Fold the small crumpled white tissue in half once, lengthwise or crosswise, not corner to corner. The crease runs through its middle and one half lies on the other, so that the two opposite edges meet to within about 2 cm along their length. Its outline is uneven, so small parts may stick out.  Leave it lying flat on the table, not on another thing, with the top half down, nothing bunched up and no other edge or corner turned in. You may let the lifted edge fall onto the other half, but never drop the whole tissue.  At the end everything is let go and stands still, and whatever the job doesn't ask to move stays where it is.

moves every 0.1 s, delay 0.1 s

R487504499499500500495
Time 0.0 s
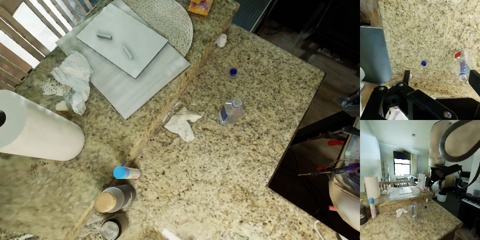C574 R596614303495593536446528421089e712519252

R473508497497500500495
R459511496496500500488
R450514497495501500492
R445515498495502500493
R457512500496502500500
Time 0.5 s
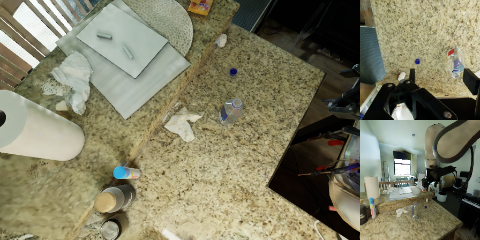C574 R588617301494594533447525419075e704517256

R456512500496502500492
R454511499496501500492
R449512498496501501494
R458509499497501501500
R457511499497501500492
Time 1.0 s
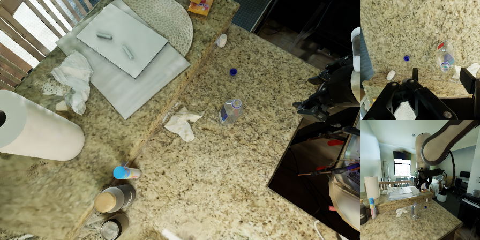C574 R573621299494596528446520418067e687514265

R454511499496501500492
R449512498496502501493
R459510499496502501500
R457511500496502500492
R455511500496501500492
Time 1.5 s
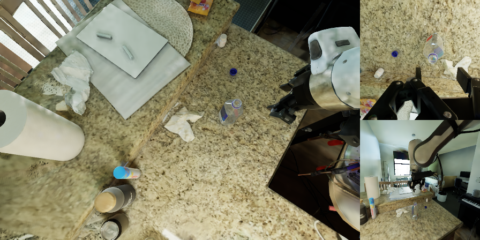C574 R559625298494597523446516418059e673514276

R450512499496501500492
R461510499497502500500
R460512499496502499492
R459512498496502499492
R454513496496502499494
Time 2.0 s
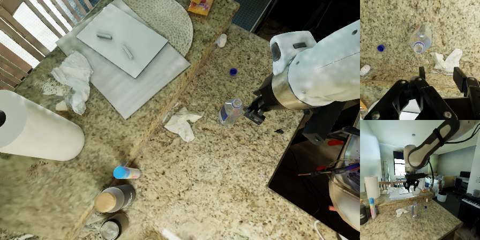C574 R545630297492598518446511417046e661519286

R464510497498502498500
R464514498497502498491
R462518499497502498491
R459520500497502498493
R457525500497502498500
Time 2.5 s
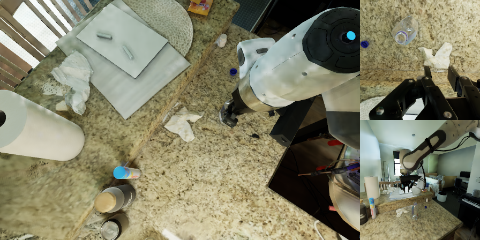C574 R532635295492599512445506416033e649526294

R457530500498502498500
R459531501498502499500
R461534501
R463536501
R465535501
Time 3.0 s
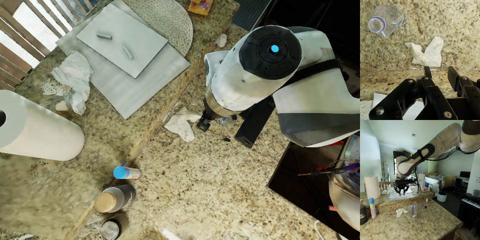C574 R518646294492599508445502416033e636538299

R467538501500502499500
R469540502
R470542503
R477530504
R477531503
